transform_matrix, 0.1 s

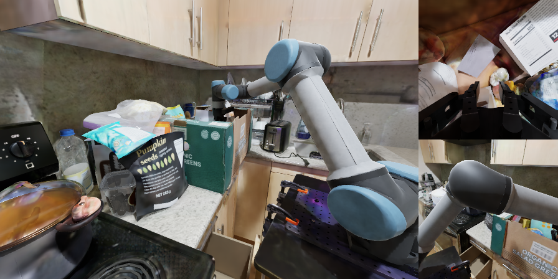R 698 -318 606, -3 -8 -100, 13 99 -9, 33. Camera 220 575 885, 50 -81 -31, -85 -53 1
matrix: -0.990 0.134 -0.033 0.698 0.136 0.987 -0.084 -0.318 0.022 -0.088 -0.996 0.606; gripper: 0.033

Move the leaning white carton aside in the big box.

matrix: -0.958 0.218 -0.184 0.709 0.245 0.959 -0.143 -0.298 0.145 -0.182 -0.972 0.556; gripper: 0.000
